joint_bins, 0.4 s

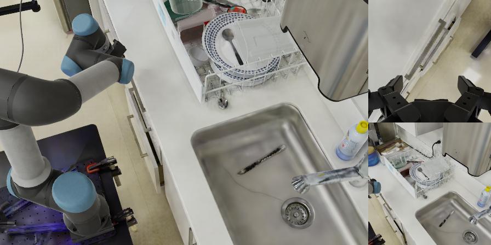R joints -129 -82 120 -140 -98 108, 244 463 61, 23 7 -97, -82 -53 -23, 85. Camera 132 -587 1419, 17 47 -86, 94 -34 0

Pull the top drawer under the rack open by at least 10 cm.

139 141 133 99 112 158 255
